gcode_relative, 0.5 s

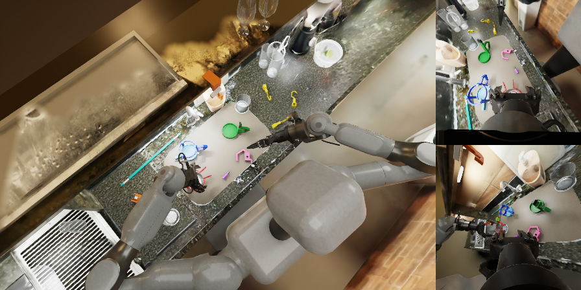R 288 -179 207, 39 69 -61, 3 -68 -74, 48. L 324 70 129, -6 -42 -91, -95 31 -8, 89. Camera 132 133 1272, 23 -18 -96, -62 -79 0

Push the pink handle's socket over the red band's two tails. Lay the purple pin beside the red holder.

T1 G91 G1 X-7.6 Y-0.9 Z-6.0 A-5.6 B-2.4 C5.6 S47.6
T2 G91 G1 X-13.0 Y-23.7 Z-0.4 A-0.5 B2.5 C7.7 S89.4
